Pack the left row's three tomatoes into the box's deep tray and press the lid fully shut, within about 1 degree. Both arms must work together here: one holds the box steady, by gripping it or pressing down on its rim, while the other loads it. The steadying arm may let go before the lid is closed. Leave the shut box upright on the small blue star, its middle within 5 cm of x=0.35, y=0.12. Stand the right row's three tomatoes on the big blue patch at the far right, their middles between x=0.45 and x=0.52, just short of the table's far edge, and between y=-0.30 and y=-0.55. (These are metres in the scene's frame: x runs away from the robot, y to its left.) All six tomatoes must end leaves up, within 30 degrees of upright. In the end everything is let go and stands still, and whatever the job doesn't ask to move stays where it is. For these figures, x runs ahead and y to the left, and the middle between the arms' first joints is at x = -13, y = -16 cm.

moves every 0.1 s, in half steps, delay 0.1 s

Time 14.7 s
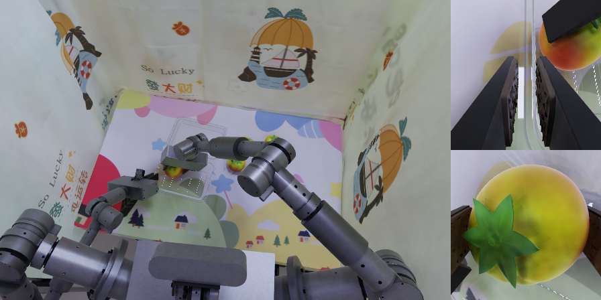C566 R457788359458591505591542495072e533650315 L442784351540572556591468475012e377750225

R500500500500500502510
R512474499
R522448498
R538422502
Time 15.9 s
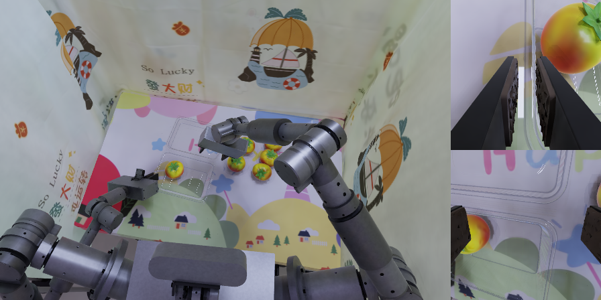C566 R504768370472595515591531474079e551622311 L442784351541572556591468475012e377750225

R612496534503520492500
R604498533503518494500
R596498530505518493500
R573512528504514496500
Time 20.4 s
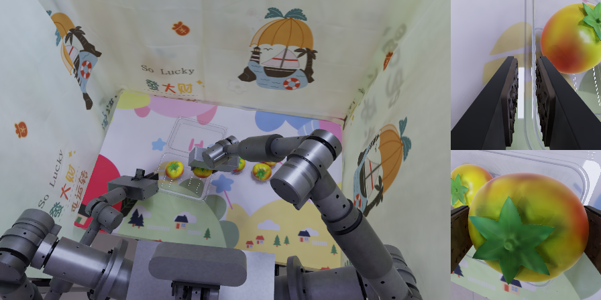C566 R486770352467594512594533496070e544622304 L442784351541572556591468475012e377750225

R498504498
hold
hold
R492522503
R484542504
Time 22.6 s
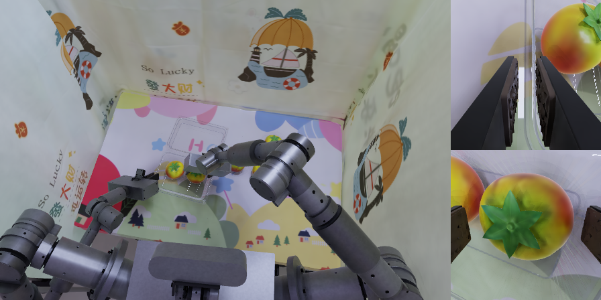C566 R483779352467594512594533496079e540630308 L442784351541572556591468474012e377750225

R557424506492522503500
R576444518484538504500
R585470525478546504500
R584488531476550505500
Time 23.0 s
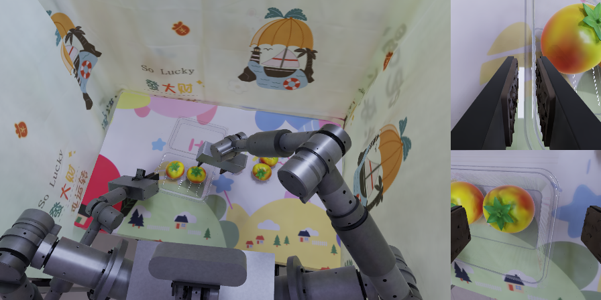C566 R500766356468594510587533464079e552619308 L442784351541572556591468474012e377750226

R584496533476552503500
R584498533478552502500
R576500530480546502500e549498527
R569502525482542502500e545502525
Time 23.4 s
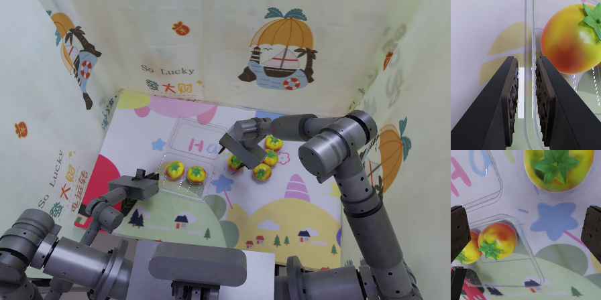C566 R517766362469595506566526430079e561618313 L442784351541572556591468475012e377750226

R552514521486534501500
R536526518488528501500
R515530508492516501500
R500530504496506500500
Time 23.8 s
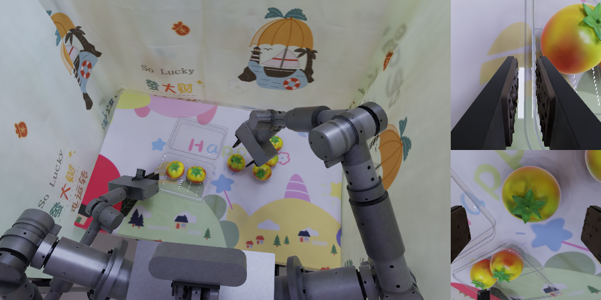C566 R524771366469595504553520418079e565620318 L442784351541572556591468475012e377750226

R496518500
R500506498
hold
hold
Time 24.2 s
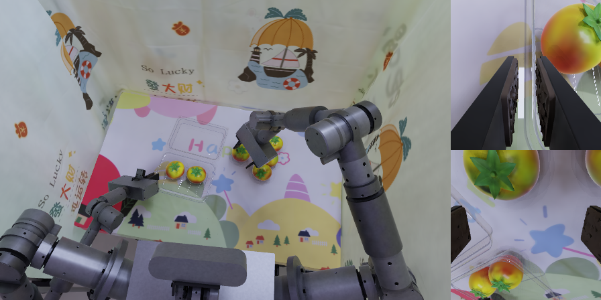C566 R524773365469595503553520417079e565622319 L442784351541572556591468475011e377750226

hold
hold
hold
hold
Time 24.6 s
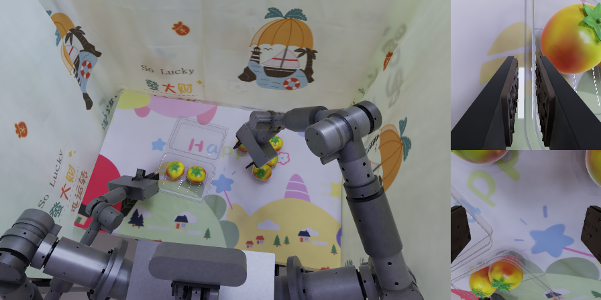C566 R524773365469595503553520417079e564622319 L442784351541572556591468474011e377750226

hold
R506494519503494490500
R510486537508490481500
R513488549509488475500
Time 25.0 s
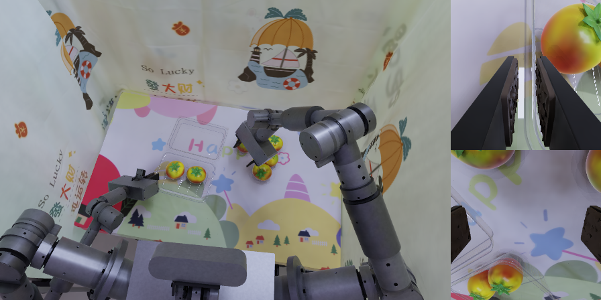C566 R525772370476597505557518420079e559624317 L442784351541572556591468474011e377750226

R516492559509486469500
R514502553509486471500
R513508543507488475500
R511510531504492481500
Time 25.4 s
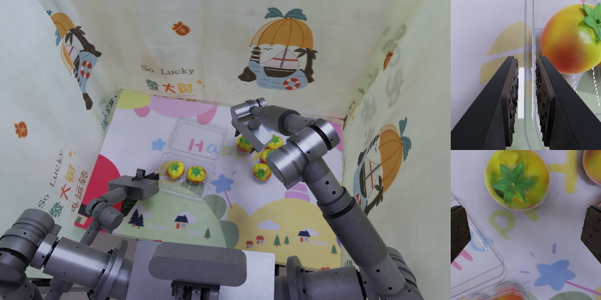C566 R528771382497599510567510427079e545629312 L442784351541572556591468474011e377750226

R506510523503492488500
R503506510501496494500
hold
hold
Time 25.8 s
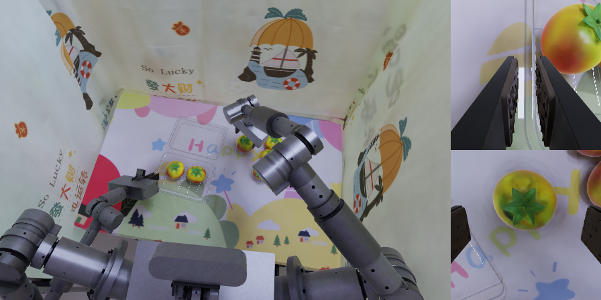C566 R528772384501599511570508429079e542632313 L442784351541572556591468474011e377750226

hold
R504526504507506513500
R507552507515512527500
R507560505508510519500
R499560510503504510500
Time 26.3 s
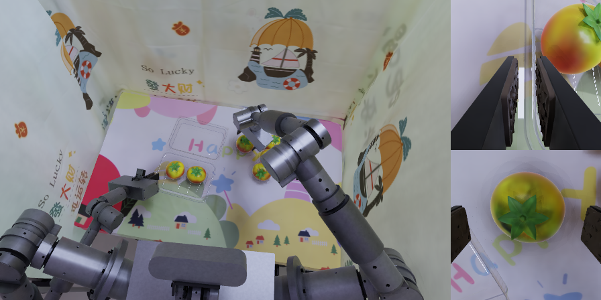C566 R530782386489598518564521426079e546634317 L442784351541572556591468474011e377750226

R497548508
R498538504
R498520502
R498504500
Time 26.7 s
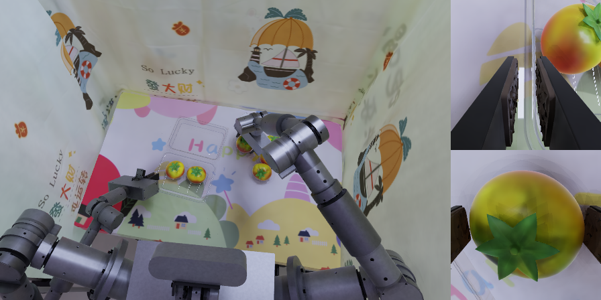C566 R529789387488597519563522426079e547639321 L442784351541572556591468474011e377750226

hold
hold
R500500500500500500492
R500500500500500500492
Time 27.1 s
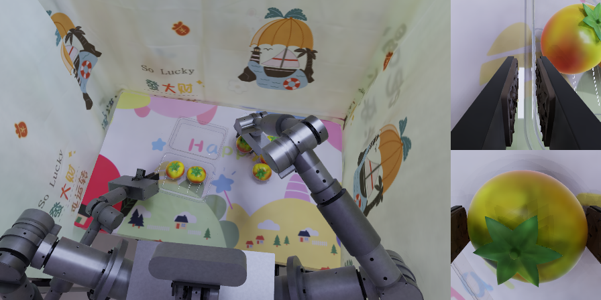C566 R529789387488597519563522426073e547639321 L442784351541572556591468474011e377750226

R500500500500500500484
R500500500500500500484
R500500500500500500484
R500500500500500500492
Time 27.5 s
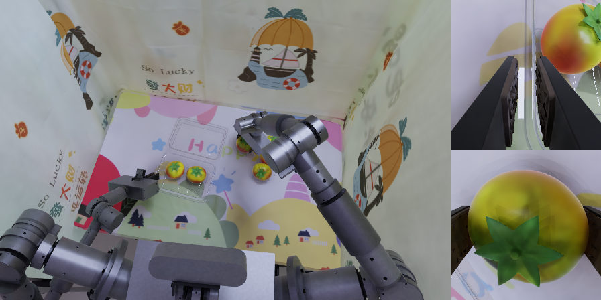C566 R529789387488597519563522426069e547639321 L442784351541572556591468474011e377750226

R500500500500500500492
R502478500500500500492
R502454498
R499422494
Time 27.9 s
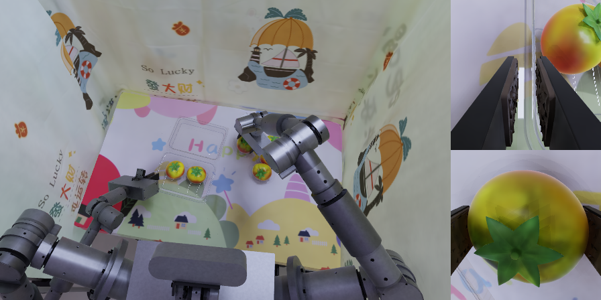C566 R529785386488598518563521426069e548635319 L442784351541572556591468474011e377750226

R497398490
R458418468498484500490
R424444448496472500490
R409472435494468503490
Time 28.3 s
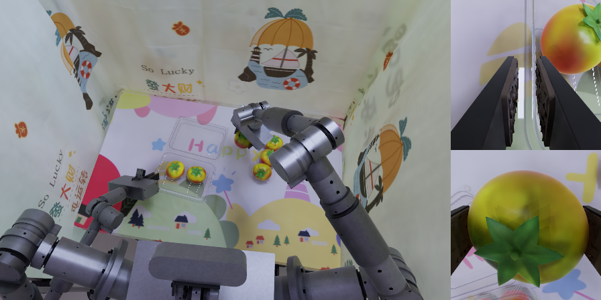C566 R518767377485598514573520434069e547625310 L442784351541572556591468474011e377750226

R403490434494466505490
R400496430494466505490
R402496430494466505490
R400496432494466505490
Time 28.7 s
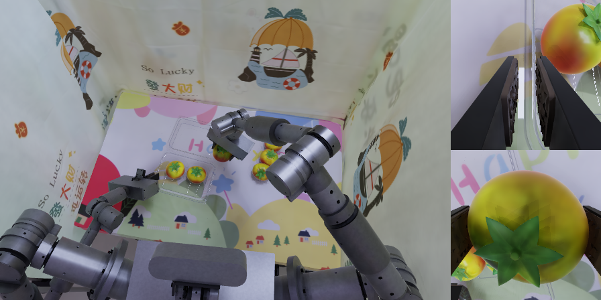C566 R500766364480598506585520452069e544624306 L442784351541572556591468474011e377750226

R402498432494466505490
R409498435497468506490
R415498441497470506490
R430506451499476506490
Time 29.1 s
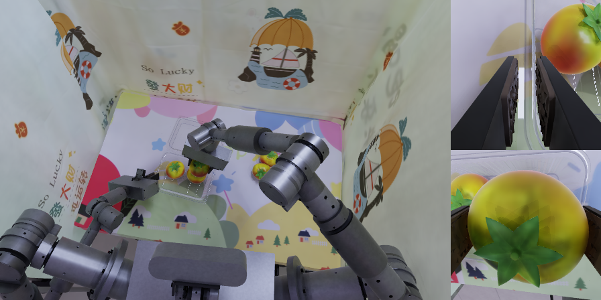C566 R478766349475597497594524476069e539627304 L442784351541572556591468474011e377750226

R442514462499482506490
R461524476498490502490
R479528490500496500490
R491518493
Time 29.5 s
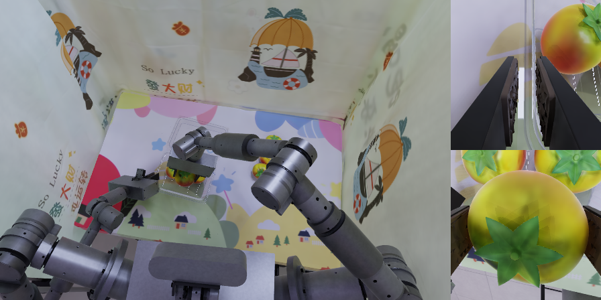C566 R470770344474596495595525482069e537630305 L442784351541572556591468474011e377750226

R498504498e505504508
Re507500507
hold
hold
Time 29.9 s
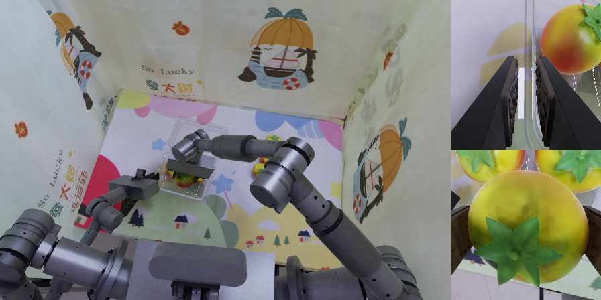C566 R470771344474596495595525483069e536632305 L442784351541572556591468474011e377750226

hold
R494522499
R487544495
R485552494
R483554494
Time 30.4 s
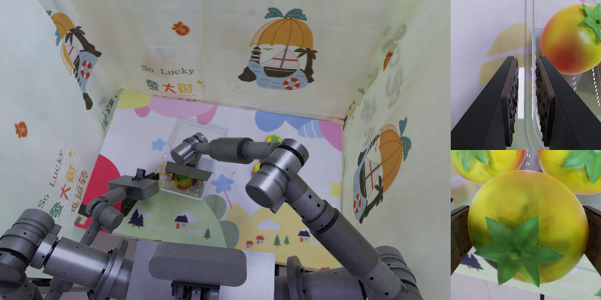C566 R467779343474596495595525483069e533637307 L442784351541572556591468474011e377750226

R487548493
R491542495
R492532497
R494524497
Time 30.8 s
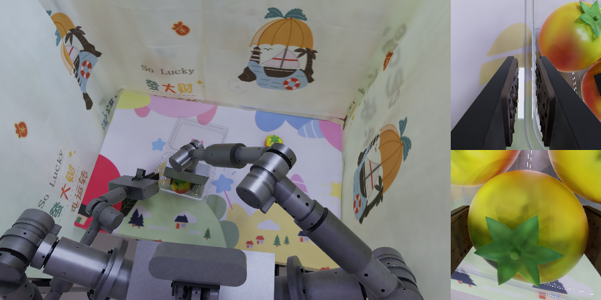C566 R465787343474596495595525483069e531643308 L442784351541572556591468475012e377750226

R498512498
Re507504509
Re507502507
hold
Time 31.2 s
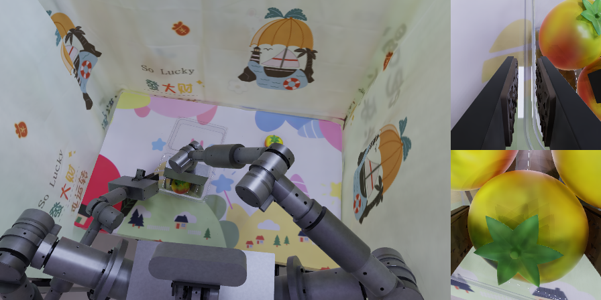C566 R465788343474596495595525483069e531645309 L442785350540572556591468475012e377750226

hold
hold
R500500500500500500514
R500500500500500500510
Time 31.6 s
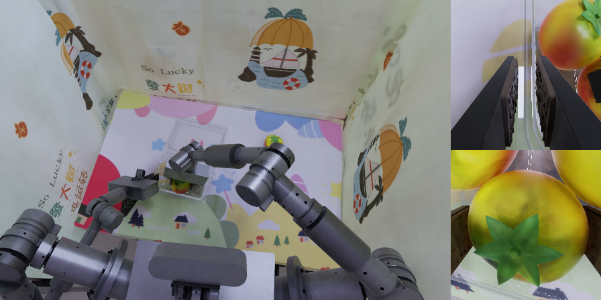C566 R465788343474596495595525483075e531644309 L442785351541572556591469474012e377750226

R508476499
R514448503
R523420512
R532402515502502502500
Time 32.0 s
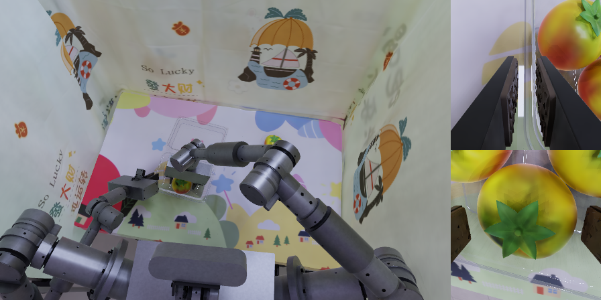C566 R469779343474596495595525483079e534637307 L442784351541572556591469474012e377750226

R559428530514512503500
R585460545526518503500
R596486550531520505500
R594502554533522507500
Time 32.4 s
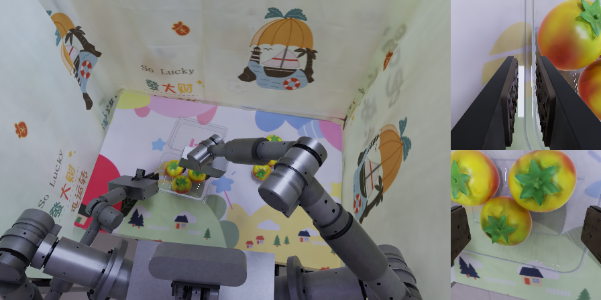C566 R485769351471595514592531476079e540623301 L442784351541572556591468474012e377750226

R596508552531522509500
R598508550531522509500
R589510545529522509500
R579512542527518509500
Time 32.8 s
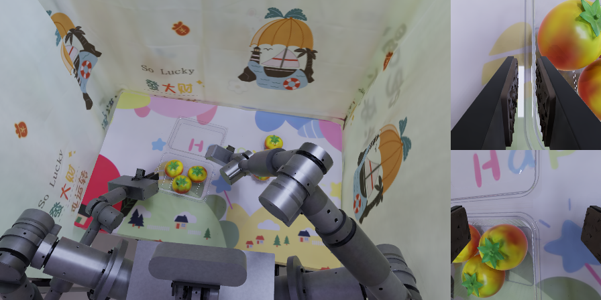C566 R505770363470586541585544470079e539622298 L442784351541572556591468475012e377750226

R557520540519512508500
R538530538515510506500e481544526
R515530531508506503500e473542515
R500530518
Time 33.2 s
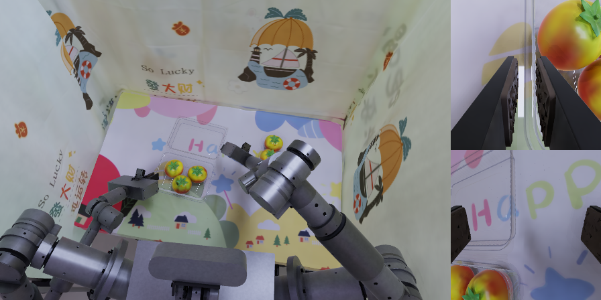C566 R514776370469579553580551469079e537627302 L442784351541572556591468475012e377750226

R497516508
R500504502
hold
hold
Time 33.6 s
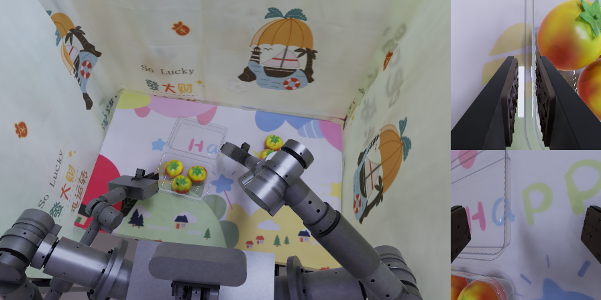C566 R514778372470579552580551469079e535631304 L442784351541572556591468475012e377750226

R495510509500500500460 L500500500500500500489
R490522515500500500460
R486534522500500500460
R485542528500500500460
